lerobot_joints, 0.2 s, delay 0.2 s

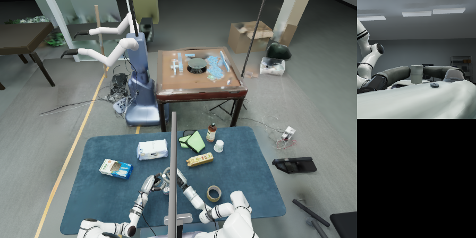R joints 40 -118 13 -73 -86 67 66, 356 50 240, -7 87 49, 100 8 0, 17, tips -2 102 117, -12 123 141, -19 82 91, -37 86 78, -52 84 64. L joints -25 -106 -9 -82 85 69 -15, 354 49 165, 10 -96 -26, 99 11 0, 19, tips -30 95 113, -26 114 152, -7 82 92, 3 93 75, 22 92 73. Camera -80 -18 1246, 66 -4 -75, -9 -100 -2
{"right_j1.pos": 39.5, "right_j2.pos": -117.5, "right_j3.pos": 13.5, "right_j4.pos": -73.4, "right_j5.pos": -86.1, "right_j6.pos": 67.3, "right_j7.pos": 65.5, "right_grip.pos": 17, "right_thumb_x.pos": -2.0, "right_thumb_y.pos": 102.3, "right_thumb_z.pos": 117.0, "right_index_x.pos": -12.0, "right_index_y.pos": 123.0, "right_index_z.pos": 140.9, "right_middle_x.pos": -18.8, "right_middle_y.pos": 81.9, "right_middle_z.pos": 90.7, "right_ring_x.pos": -37.4, "right_ring_y.pos": 85.9, "right_ring_z.pos": 78.0, "right_little_x.pos": -51.5, "right_little_y.pos": 83.6, "right_little_z.pos": 63.8, "left_j1.pos": -24.5, "left_j2.pos": -106.0, "left_j3.pos": -8.6, "left_j4.pos": -82.0, "left_j5.pos": 85.5, "left_j6.pos": 69.2, "left_j7.pos": -14.8, "left_grip.pos": 20, "left_thumb_x.pos": -29.6, "left_thumb_y.pos": 95.1, "left_thumb_z.pos": 113.1, "left_index_x.pos": -25.9, "left_index_y.pos": 113.5, "left_index_z.pos": 152.0, "left_middle_x.pos": -7.3, "left_middle_y.pos": 82.4, "left_middle_z.pos": 92.1, "left_ring_x.pos": 2.7, "left_ring_y.pos": 92.9, "left_ring_z.pos": 75.0, "left_little_x.pos": 21.6, "left_little_y.pos": 92.5, "left_little_z.pos": 72.7}

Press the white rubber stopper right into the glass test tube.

{"right_j1.pos": 39.8, "right_j2.pos": -118.6, "right_j3.pos": 12.8, "right_j4.pos": -71.2, "right_j5.pos": -87.1, "right_j6.pos": 68.0, "right_j7.pos": 66.8, "right_grip.pos": 0, "right_thumb_x.pos": -2.2, "right_thumb_y.pos": 101.9, "right_thumb_z.pos": 117.8, "right_index_x.pos": -12.0, "right_index_y.pos": 123.4, "right_index_z.pos": 141.1, "right_middle_x.pos": -18.8, "right_middle_y.pos": 81.9, "right_middle_z.pos": 90.7, "right_ring_x.pos": -37.4, "right_ring_y.pos": 85.9, "right_ring_z.pos": 78.0, "right_little_x.pos": -51.5, "right_little_y.pos": 83.6, "right_little_z.pos": 63.8, "left_j1.pos": -24.5, "left_j2.pos": -106.0, "left_j3.pos": -8.6, "left_j4.pos": -82.0, "left_j5.pos": 85.5, "left_j6.pos": 69.2, "left_j7.pos": -14.8, "left_grip.pos": 0, "left_thumb_x.pos": -29.7, "left_thumb_y.pos": 94.9, "left_thumb_z.pos": 113.6, "left_index_x.pos": -25.7, "left_index_y.pos": 113.0, "left_index_z.pos": 151.7, "left_middle_x.pos": -7.3, "left_middle_y.pos": 82.4, "left_middle_z.pos": 92.1, "left_ring_x.pos": 2.7, "left_ring_y.pos": 92.9, "left_ring_z.pos": 75.0, "left_little_x.pos": 21.6, "left_little_y.pos": 92.5, "left_little_z.pos": 72.7}
